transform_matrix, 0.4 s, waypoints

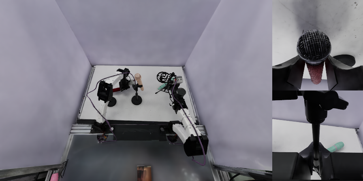R 342 -268 287, 99 13 4, 12 -99 2, 9. L 401 160 54, -2 -2 -100, -97 -24 3, 39. Camera -168 -9 978, 51 2 -86, 1 -100 -1
right matrix: -0.044 0.124 0.991 0.342 0.012 -0.992 0.125 -0.268 0.999 0.018 0.042 0.287; gripper: 0.009
left matrix: 0.237 -0.971 -0.024 0.401 -0.971 -0.237 -0.017 0.160 0.010 0.027 -1.000 0.054; gripper: 0.039

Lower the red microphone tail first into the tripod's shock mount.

right matrix: 0.022 0.189 0.982 0.277 0.014 -0.982 0.189 -0.181 1.000 0.009 -0.024 0.258; gripper: 0.000
left matrix: 0.229 -0.973 -0.012 0.403 -0.973 -0.229 -0.022 0.159 0.018 0.017 -1.000 0.062; gripper: 0.000
